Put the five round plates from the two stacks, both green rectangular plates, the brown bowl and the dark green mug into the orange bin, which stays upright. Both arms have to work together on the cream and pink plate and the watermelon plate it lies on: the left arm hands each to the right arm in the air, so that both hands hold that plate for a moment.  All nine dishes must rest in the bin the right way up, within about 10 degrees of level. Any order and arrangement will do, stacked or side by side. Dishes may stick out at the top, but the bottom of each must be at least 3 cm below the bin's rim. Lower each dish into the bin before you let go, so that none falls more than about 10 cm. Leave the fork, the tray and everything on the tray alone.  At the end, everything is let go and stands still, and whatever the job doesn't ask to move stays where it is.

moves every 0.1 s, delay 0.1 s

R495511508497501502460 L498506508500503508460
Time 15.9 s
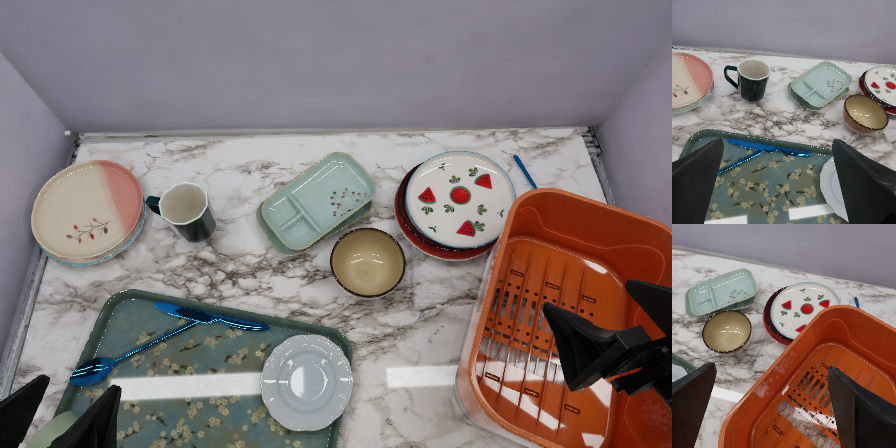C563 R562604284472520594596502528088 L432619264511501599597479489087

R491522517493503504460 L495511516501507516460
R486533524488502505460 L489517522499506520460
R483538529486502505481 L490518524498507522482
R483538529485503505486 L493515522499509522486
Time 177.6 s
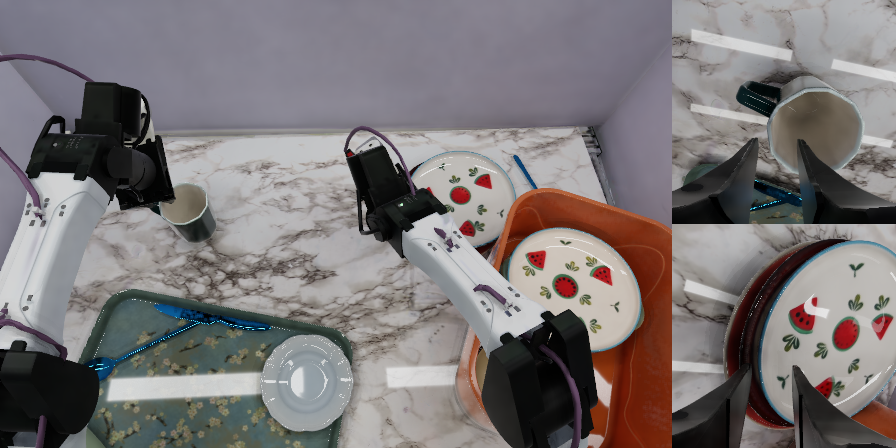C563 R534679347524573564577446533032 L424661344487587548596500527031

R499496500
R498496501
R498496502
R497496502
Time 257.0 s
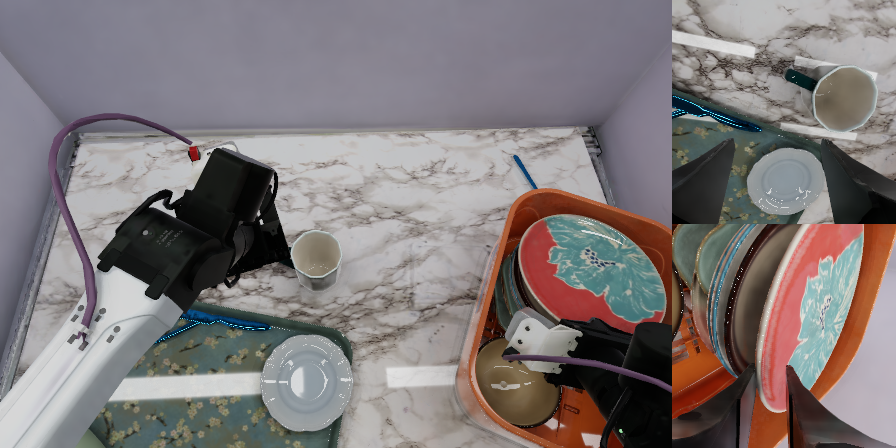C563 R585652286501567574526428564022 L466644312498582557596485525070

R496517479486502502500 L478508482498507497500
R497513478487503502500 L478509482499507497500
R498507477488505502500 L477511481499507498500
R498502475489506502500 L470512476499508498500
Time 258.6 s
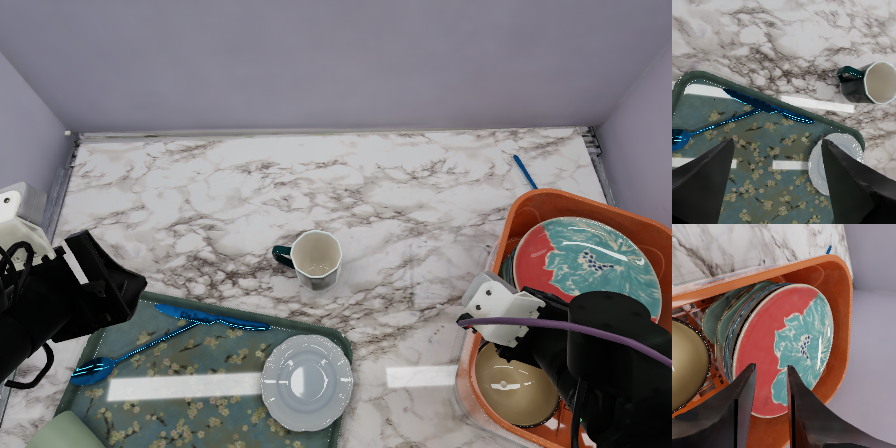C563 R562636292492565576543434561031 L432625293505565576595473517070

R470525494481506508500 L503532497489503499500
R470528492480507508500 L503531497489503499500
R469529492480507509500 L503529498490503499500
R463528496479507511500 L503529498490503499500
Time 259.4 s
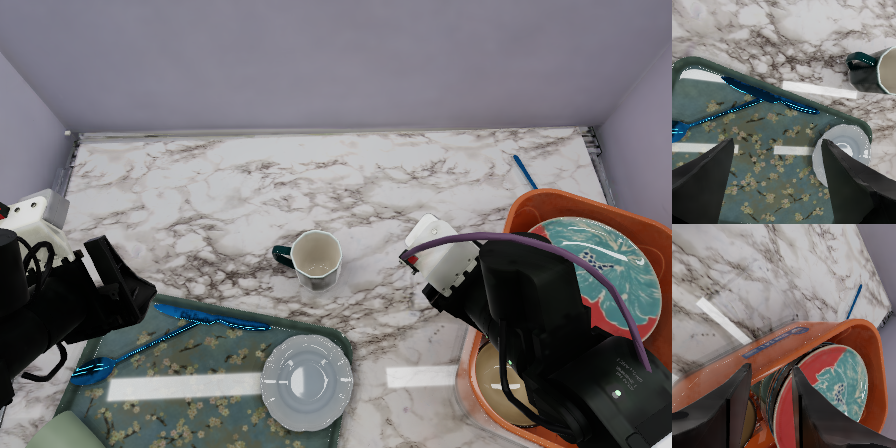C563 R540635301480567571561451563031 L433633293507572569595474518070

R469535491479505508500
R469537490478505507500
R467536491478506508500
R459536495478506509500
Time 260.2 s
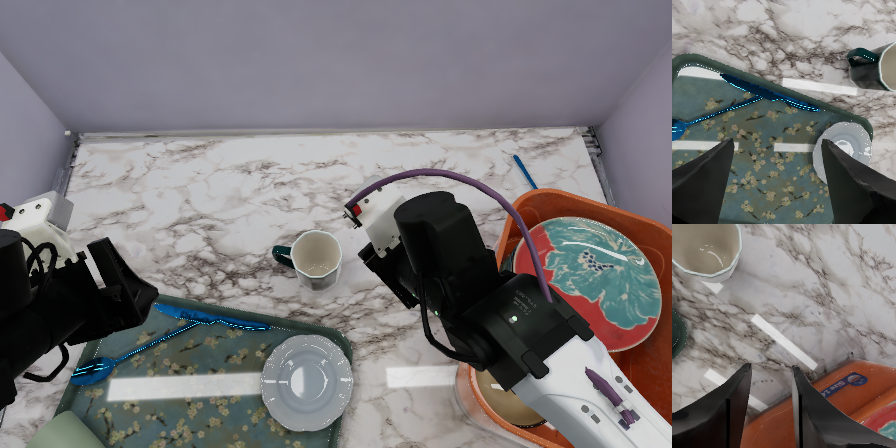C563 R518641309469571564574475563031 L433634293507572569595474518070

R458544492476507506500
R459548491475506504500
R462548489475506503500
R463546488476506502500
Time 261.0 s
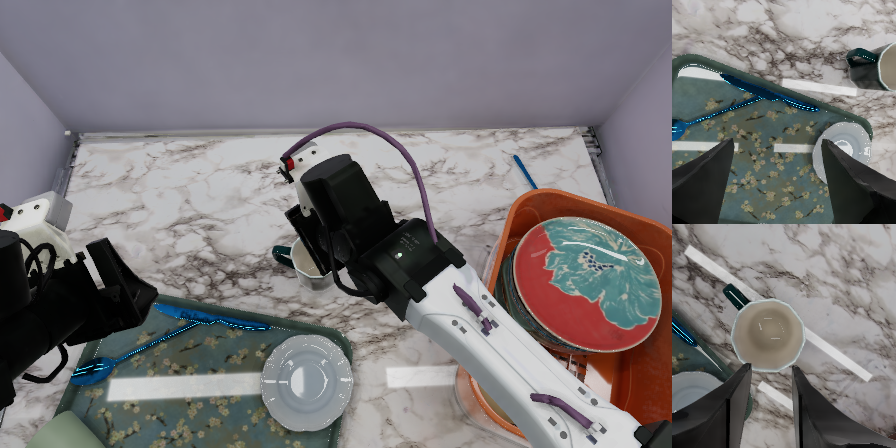C563 R491649319460572557580498559031 L433633293507572569595474517070

R492541478482501492500
R491538480483501492500
R492540479484500491500
R497541477483500491500
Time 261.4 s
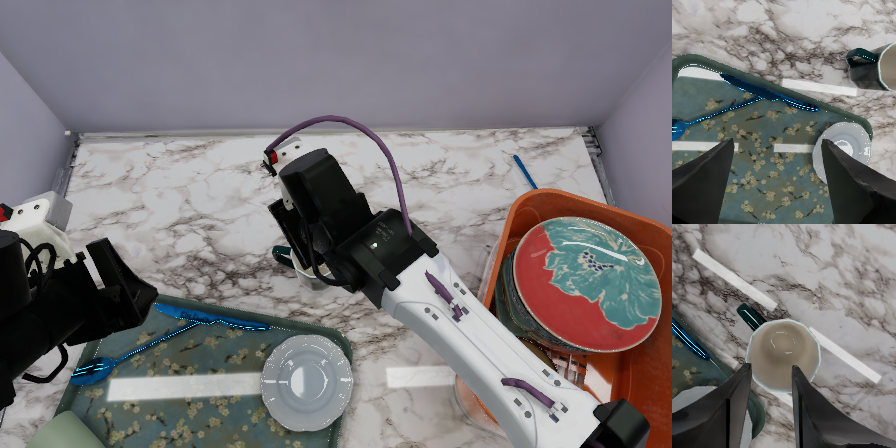C563 R486650321459572556581500559031 L433633293507572569595474517070

R500541476484500491500
R502540477484501491500
R500538478485501491500
R498539479485500491500
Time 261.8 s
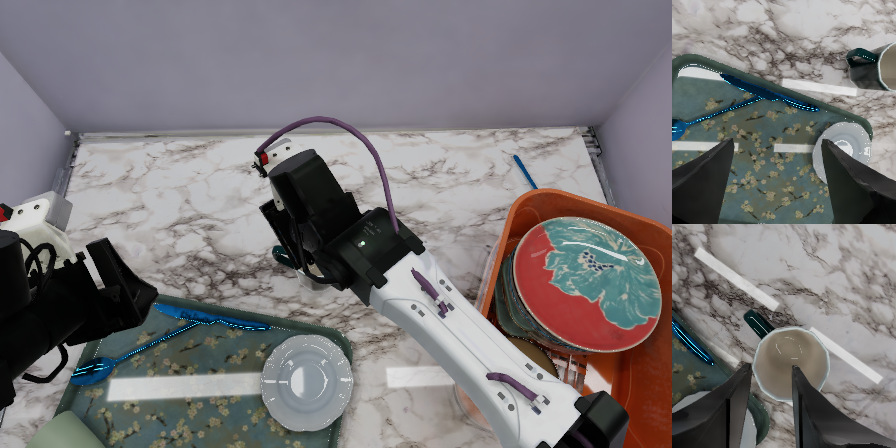C563 R484651321459572555580500560031 L433633293507572569595474517070

R499540479485500491500
R503540477485500490500
R506539476484501490500
R507537476485501491500
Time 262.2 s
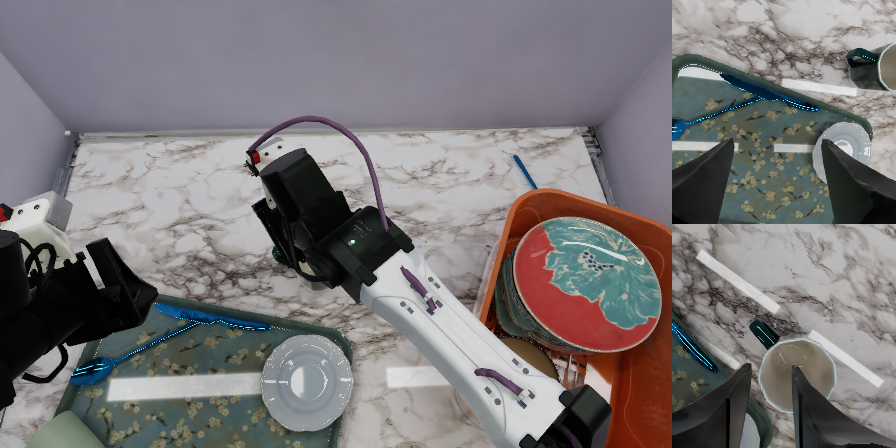C563 R482652322458572555580500560031 L433633293507572569595474517070

R508536476485501491500
R508537476485501491500
R508537476485501491500
R508536476485501491500
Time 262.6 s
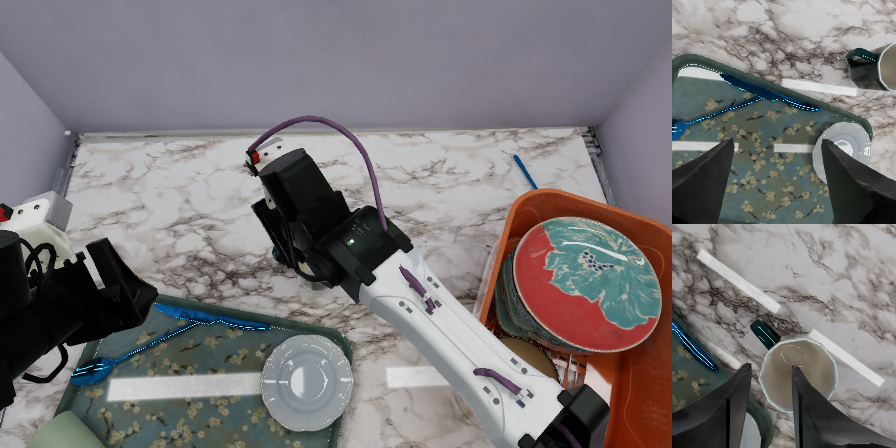C563 R481653321458573554580501560031 L433633293507572569595474517070

R509532479487500491500
R511522483490500492500
R511511487493500495500
R509503491496500497500
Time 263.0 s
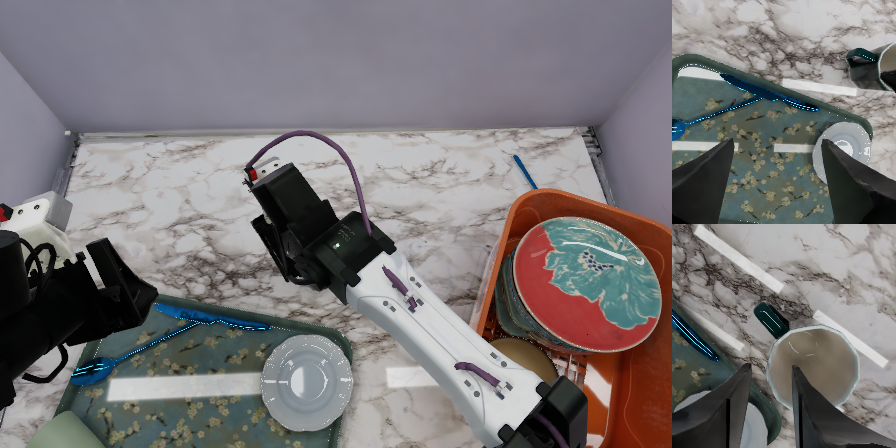C563 R482661317463580547580502559031 L433633293507572569595474517070

R506501495497500498500
R504499497
R503497499
R501496501
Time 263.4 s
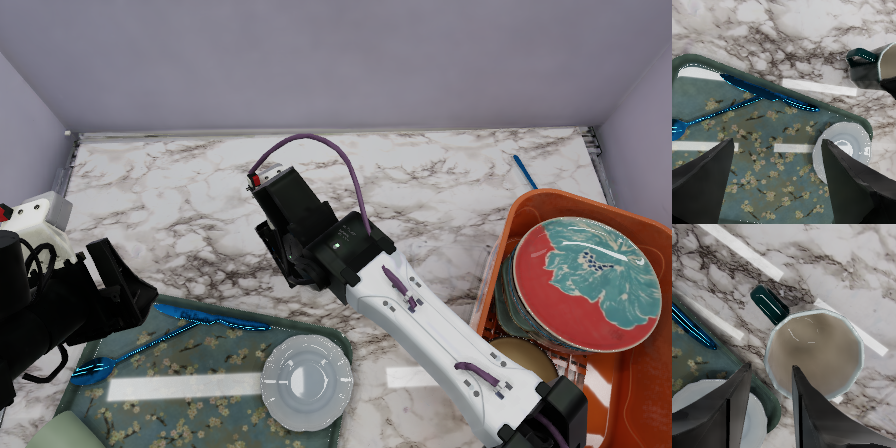C563 R484662315466583544581501559031 L433633293507572569595474517070

R500495503
R499495503
R499495503
R499495503
R499495503
R499495503
R498495502
R498496502
R499497501
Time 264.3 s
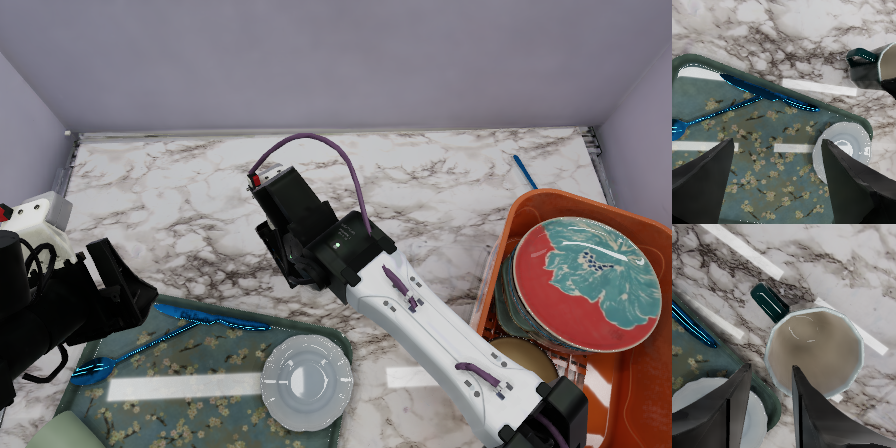C563 R484661315465582545581502559031 L433633293507572569595474517070

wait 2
R497501504
R495504508502500501500
R494508509
R495517507
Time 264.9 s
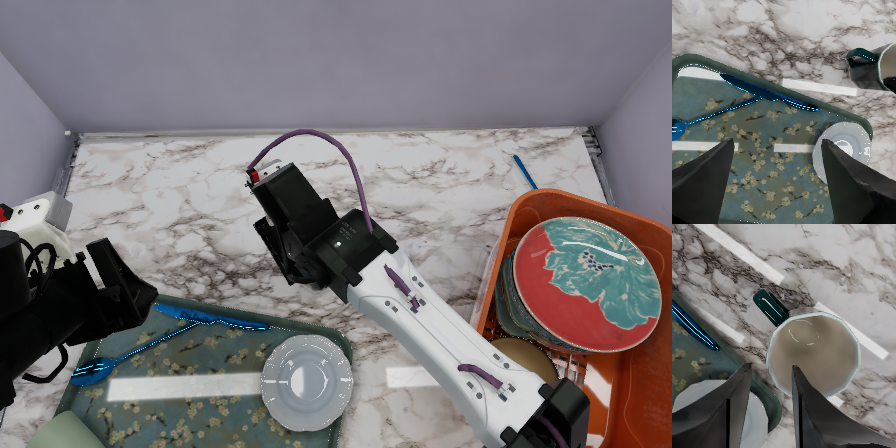C563 R482659317464581547580502559031 L433633293507572569595474517070

R497524504
R498529502
R500533500497499498500
R502533499497499497500
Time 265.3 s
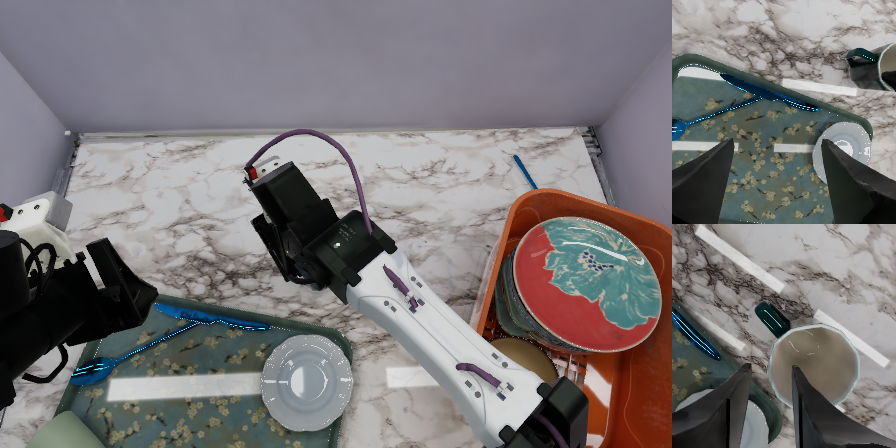C563 R482661318463580548580502559031 L433633293507572569595474517070

R501528499498500497500
R501524499498500498500
R501520499498500498500
R503519498498500498500
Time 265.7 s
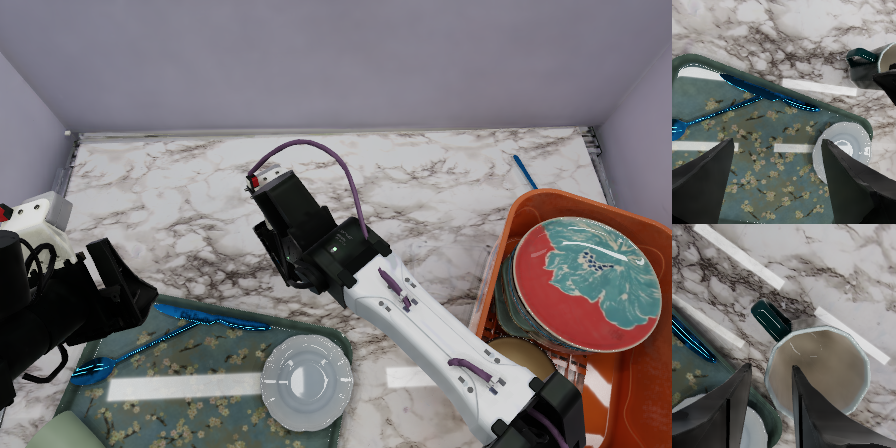C563 R481665317463580547580502559031 L433633293507572569595474517070

R502517497498500497494
R501518496497500497494
R500515496498500498484
R501514496498500498489
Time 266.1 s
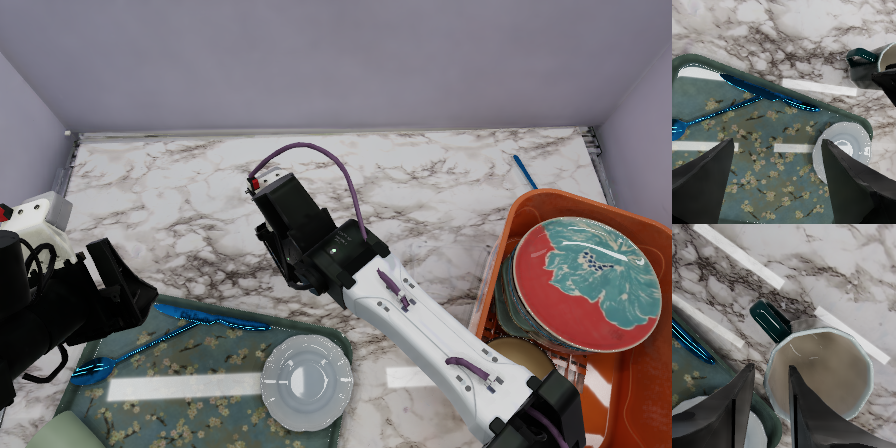C563 R481666317463580547580502559023 L433633293507572569595474517070

R501514497498500498484
R501514496498500497492
R501514496497500497488
R502515496498500497495
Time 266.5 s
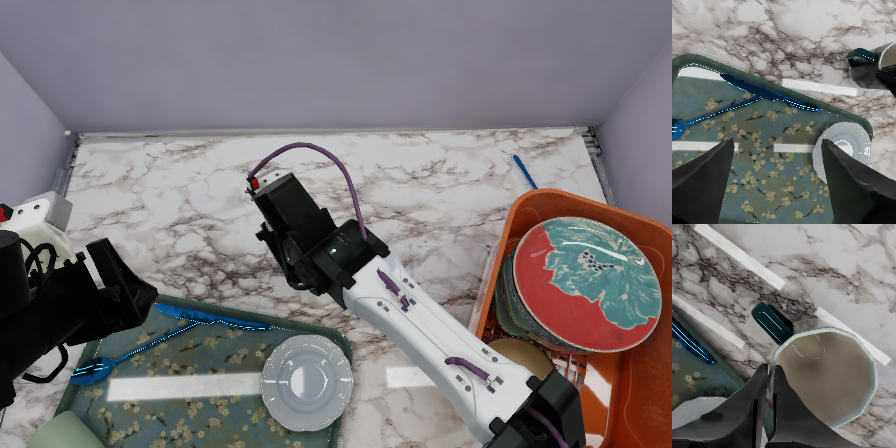C563 R481666317463580547580503559005 L433633293507572569595474517070

R503515496497500497500
R503516495497500496500
R505511492496500496500
R508505490495500495500
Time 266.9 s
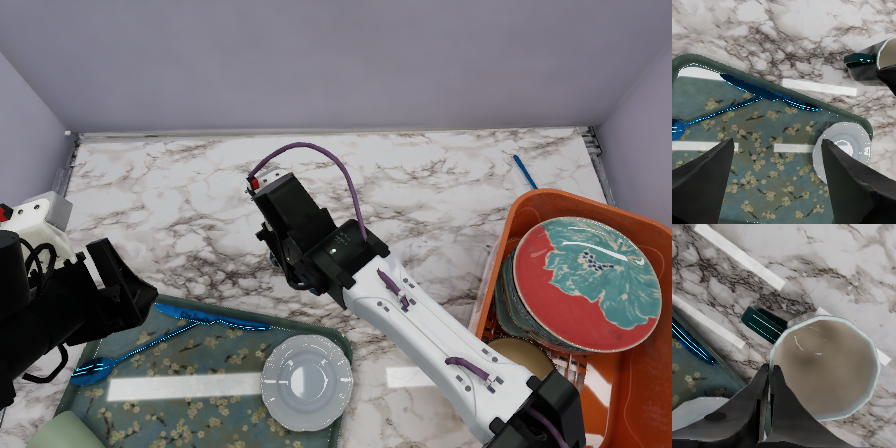C563 R481666318463580547580502559003 L433633293507572569595474517070

R511493486495500495498
R515481482495500495498
R512471485497500497498
R507462490500500499498
R504463495
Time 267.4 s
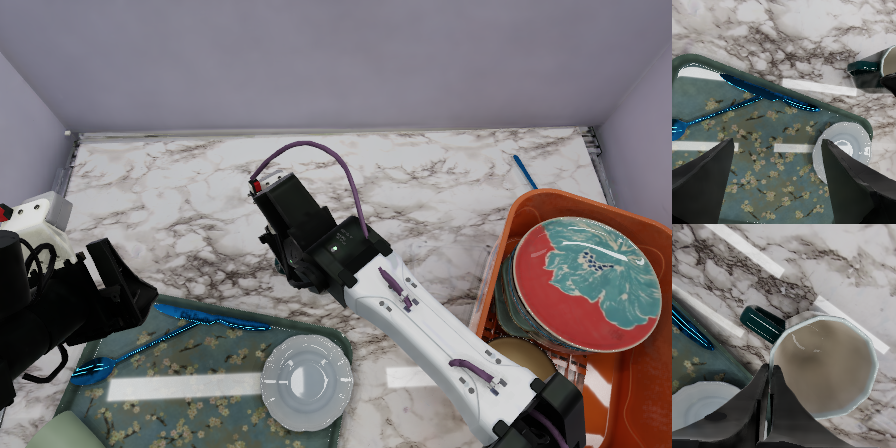C563 R484664314467584542580502559003 L433633293507572569595474517070

R500467499504500503498
R499477500504500503498
R500483499503500502498
R499483500503500502498
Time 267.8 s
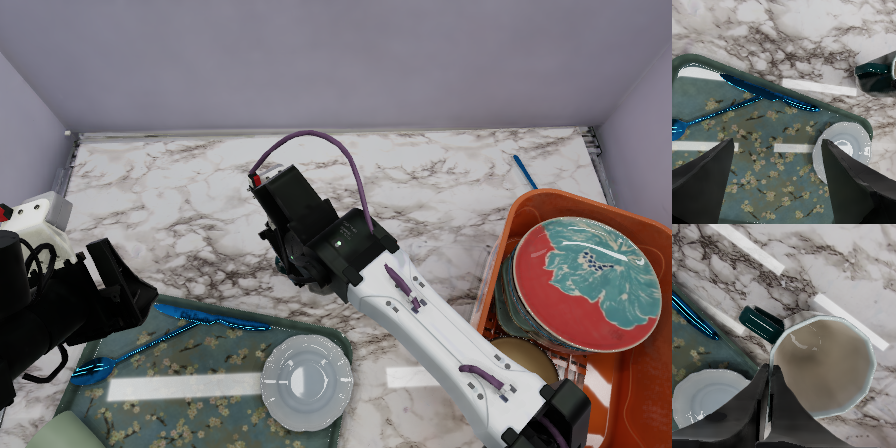C563 R485660314466584543580502559003 L433633293507572569595474517070

R499482500504500502498
R499482501504500502498
R498482501504500503498
R498483501504500503498
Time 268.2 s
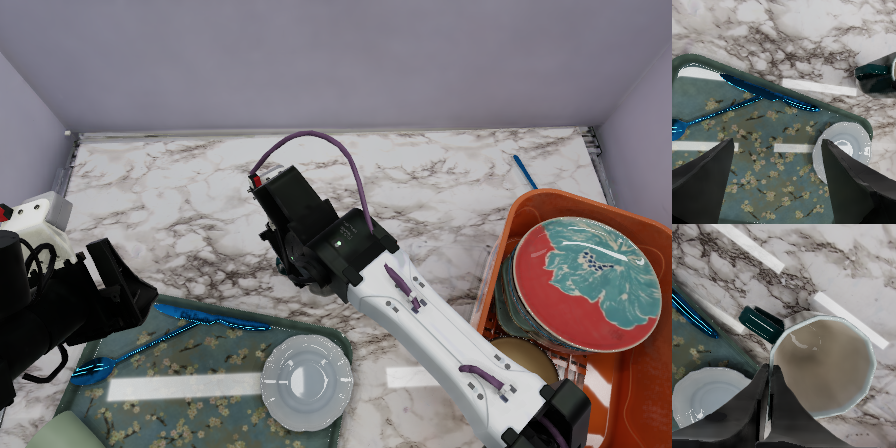C563 R485660313467584542580502559003 L433633293507572569595474517070

R499484502504500502498
R499488502503500502498
R499495503
R499501503
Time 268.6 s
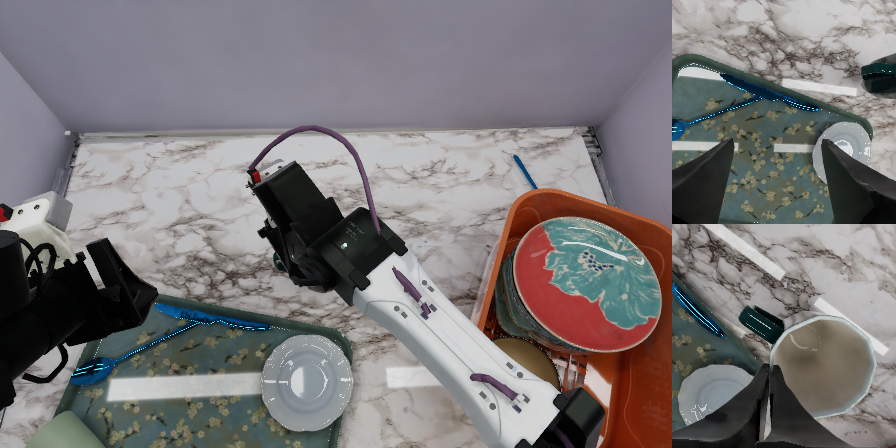C563 R484655313464582545580502560003 L433633293507572569595474517070

R499503503
R499503503
R499503503
R499504502
R499504502
R499505502
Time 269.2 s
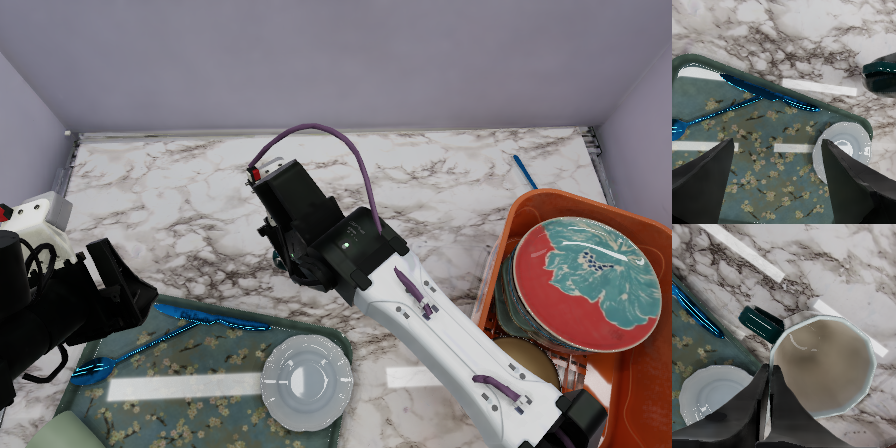C563 R484655313464582545580502560003 L433633293507572569595474517070

R499505501
R499505501
R500505501
R500505501
R500505500
R500505500
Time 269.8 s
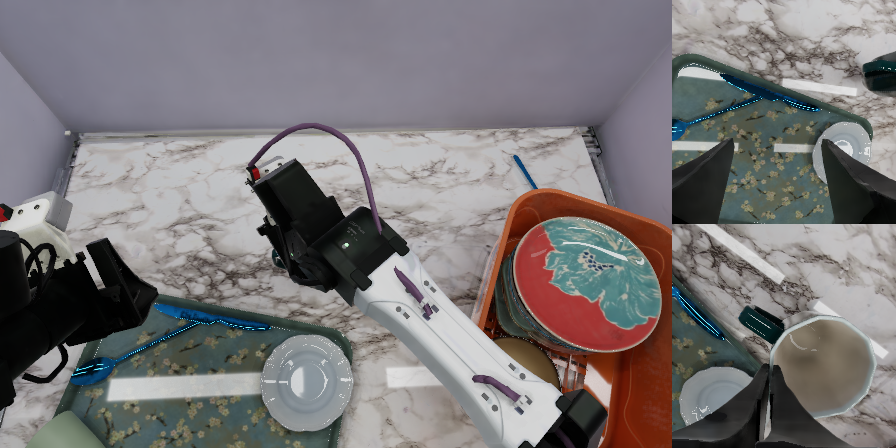C563 R484655314464581546580502559003 L433633293507572569595474517070

R500505500
R498509503502501498498
R496514506505501498498
R496519504506501497498
R496525500505500496498
R498521496504499496498
R498513496504499497498
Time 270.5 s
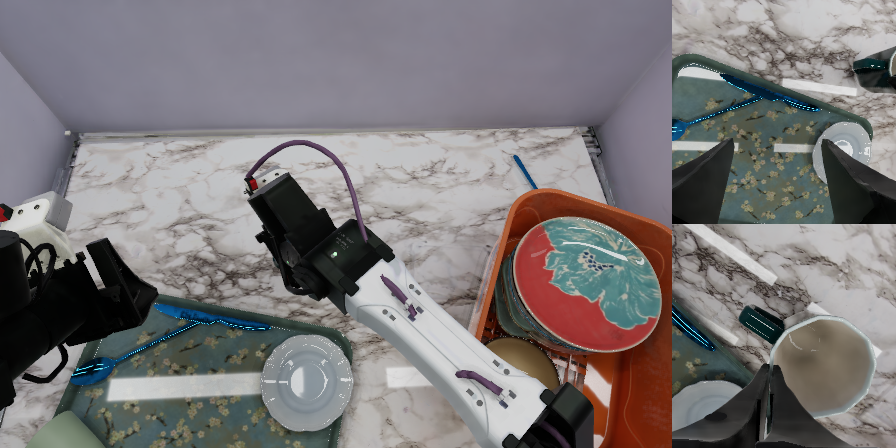C563 R483664314468582548581497559003 L433633293507572569595474517070

R499506498504499499498
R501502498503499499498
R504504497
R506507494
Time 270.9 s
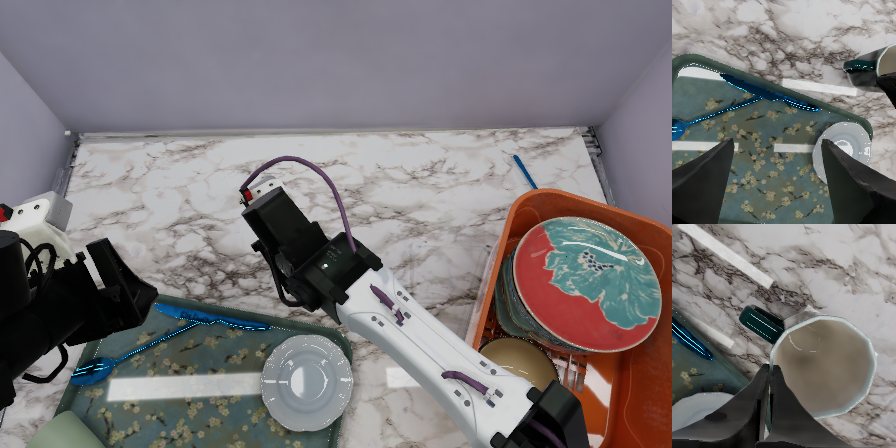C563 R481666315467580551581496558003 L433633293507572569595474517070

R508507493499499497498
R508507491498498496498
R508507492498498496498
R508507492498499496498
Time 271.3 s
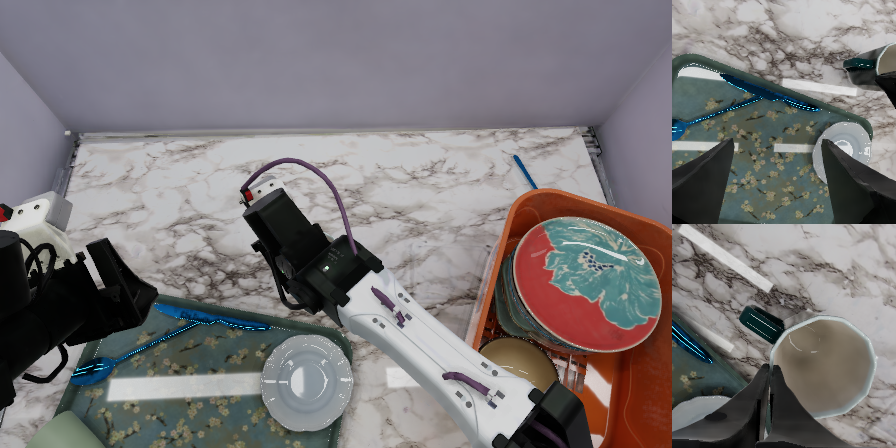C563 R481666315467579552581496558003 L433633293507572569595474517070

R508507492498498496525
R508507491498498496525
R507507491497497497522
R504503493496497499500
R501498495497497501500
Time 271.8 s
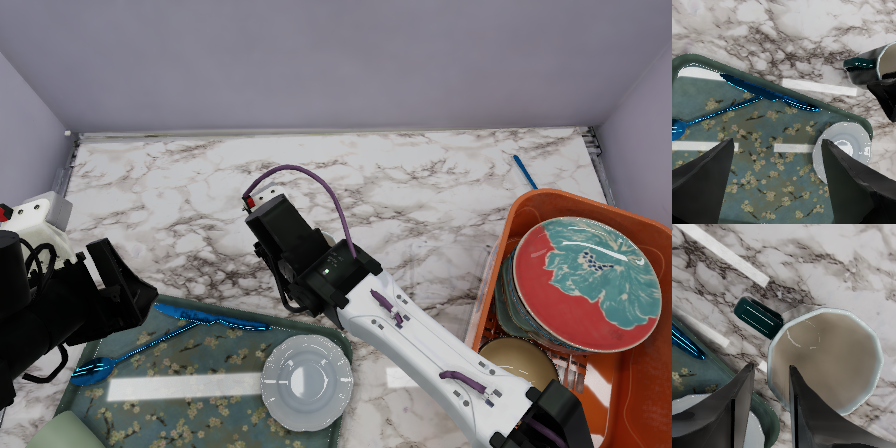C563 R483669314469581551580493560027 L433633293507572569595474517070

R500498496496497502500
R500499496496497503500
R500500497495497503500
R500501497495497503500
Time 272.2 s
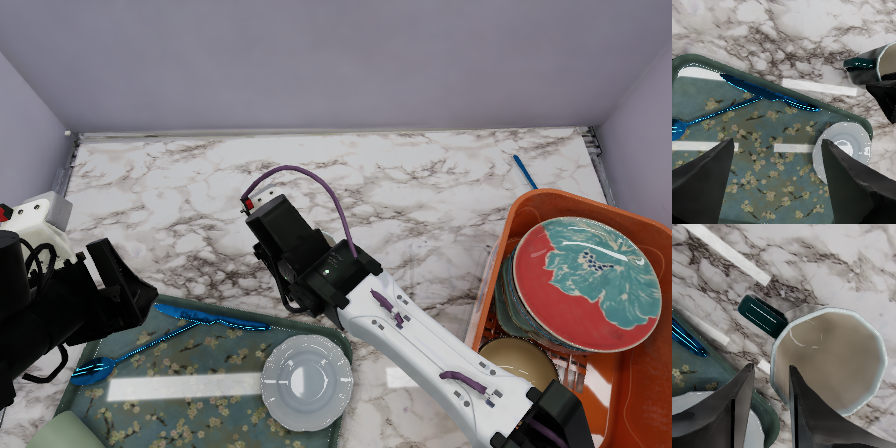C563 R482669313467581549579495562027 L433633293507572569595474517070

R500502497495497503500
R501502498495498503500
R501503499495498503500
R502504499495498503500
